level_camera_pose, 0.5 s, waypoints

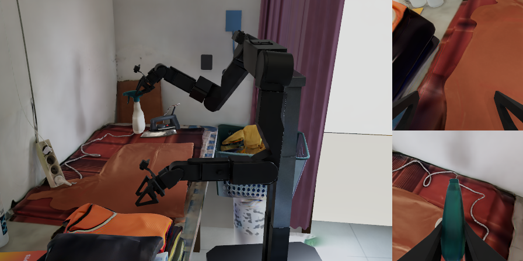R -300 525 1989, -72 67 -18, -24 1 97, 23. L -206 728 1287, -82 55 -19, -13 14 98, 99. Base. Camera 787, 0 34 94, 100 0 0
R425631747428567482476501597023 L449682572418555481487514598099 B500500500

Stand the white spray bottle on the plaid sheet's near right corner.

R438632740428566478472502596000 B500500501
